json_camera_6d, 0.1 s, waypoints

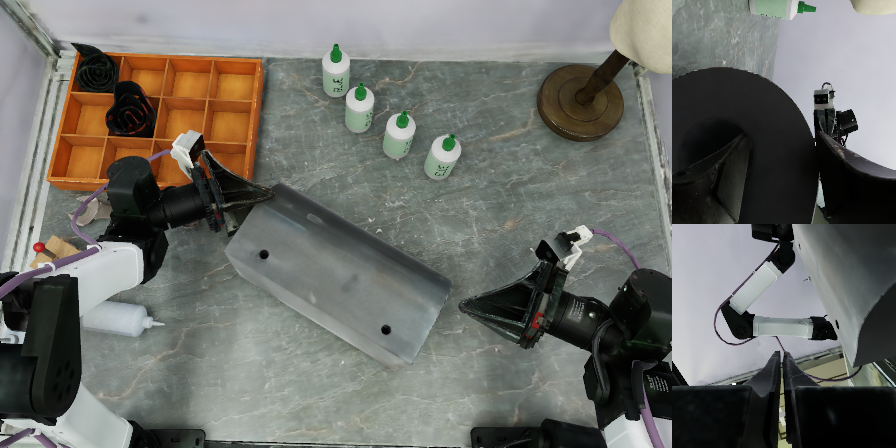R 175 100 641, -88 -37 29, 4 55 83, 0. L -115 -36 788, 90 -32 29, 14 -43 -89, 53. Camera 866, 0 -29 -96
{"right": {"position": [0.175, 0.100, 0.641], "rotation": [0.474, -0.743, 0.472, 0.041, 0.554, 0.831], "gripper": 0.000}, "left": {"position": [-0.115, -0.036, 0.788], "rotation": [-0.412, -0.844, 0.344, 0.137, -0.431, -0.892], "gripper": 0.053}}

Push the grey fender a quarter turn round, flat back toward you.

{"right": {"position": [0.176, 0.100, 0.641], "rotation": [0.472, -0.745, 0.472, 0.047, 0.556, 0.830], "gripper": 0.000}, "left": {"position": [-0.095, -0.025, 0.764], "rotation": [-0.353, -0.886, 0.302, 0.095, -0.355, -0.930], "gripper": 0.016}}
